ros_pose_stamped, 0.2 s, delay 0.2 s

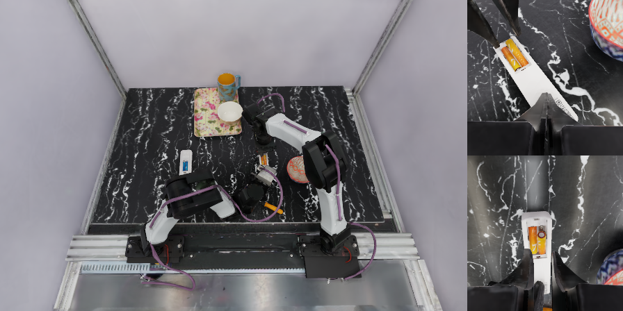R 357 -100 61, 28 -13 -95, 4 -99 14, 20. L 262 -100 38, 84 -50 -21, -53 -85 -8, 0. Camera -176 14 958, 50 1 -86, 0 -100 -1
right_pose: {position: {x: 0.3569, y: -0.1000, z: 0.0608}, orientation: {x: 0.988, y: 0.029, z: 0.137, w: 0.069}}
right_gripper: {position: 0.0200}
left_pose: {position: {x: 0.2622, y: -0.0999, z: 0.0383}, orientation: {x: 0.741, y: -0.238, z: 0.611, w: 0.145}}
left_gripper: {position: 0.0000}

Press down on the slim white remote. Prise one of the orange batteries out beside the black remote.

right_pose: {position: {x: 0.3617, y: -0.1005, z: 0.0452}, orientation: {x: 0.987, y: 0.033, z: 0.145, w: 0.065}}
right_gripper: {position: 0.0191}
left_pose: {position: {x: 0.2577, y: -0.0935, z: 0.0173}, orientation: {x: 0.756, y: -0.261, z: 0.588, w: 0.123}}
